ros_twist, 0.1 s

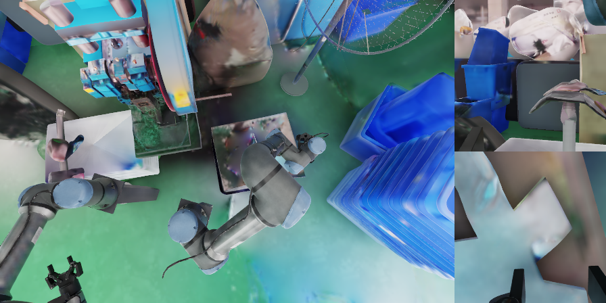R 472 -688 -83, 0 0 -100, 20 -98 0, 44. L -342 310 63, 76 63 15, 64 -77 0, 87. Camera 160 -364 1118, 19 6 -98, 27 -96 0

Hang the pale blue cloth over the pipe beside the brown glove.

right_twist: {linear: {x: 0.003, y: -0.003, z: -0.045}, angular: {x: 0.00, y: 0.00, z: 0.00}}
right_gripper: {position: 0.045}
left_twist: {linear: {x: 0.000, y: 0.000, z: 0.000}, angular: {x: 0.00, y: 0.00, z: 0.00}}
left_gripper: {position: 0.087}
